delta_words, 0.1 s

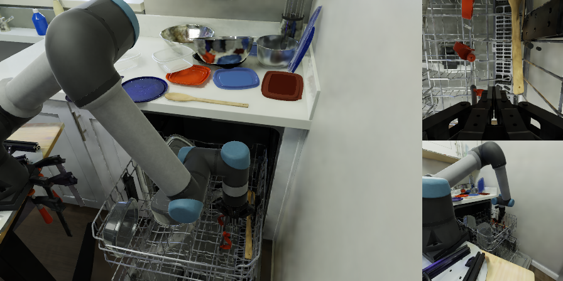R 72 770 511, 3 100 -4, 98 -4 -20, 1. Camera 521, 0 65 76, 100 1 0

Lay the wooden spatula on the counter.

R right 1 down 22 tipaway 0 close 1
